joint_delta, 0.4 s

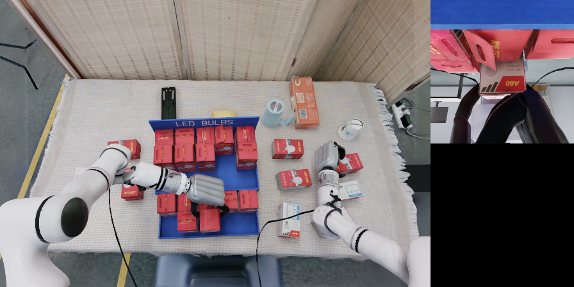R joints 40 -91 26 -74 -20 58 -123, 482 -440 72, -7 -52 -85, 97 15 -17, 91, tips -39 76 133, -46 154 136, -41 83 78, -53 81 63, -67 76 50. L joints -89 -83 25 -55 122 71 -60, 298 16 148, -76 -3 -65, 3 -100 0, 56, tips 31 85 127, 50 130 142, 41 79 82, 51 81 63, 66 81 50. Camera 217 -2 872, 40 0 -92, -1 -100 0

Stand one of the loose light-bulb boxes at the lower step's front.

R500444488584463476537472t502508495i498489501 L535458502559506520508521t500500500i500502500
